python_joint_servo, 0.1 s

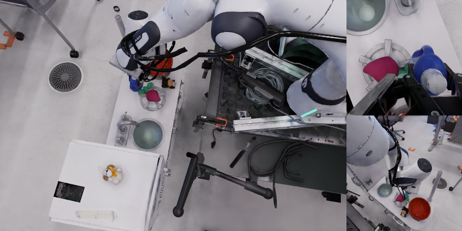R joints -6 71 0 -82 40 150 67, 660 -23 143, 8 33 -94, 95 -31 -2, 42. Camera 396 396 1221, 6 -26 -96, -98 -21 0
arm.servo_j([-0.106, 1.240, 0.008, -1.423, 0.697, 2.617, 1.168])
arm.gripper.move(0.042)

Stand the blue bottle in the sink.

arm.servo_j([-0.110, 1.085, 0.081, -1.690, 0.793, 2.772, 1.106])
arm.gripper.move(0.002)
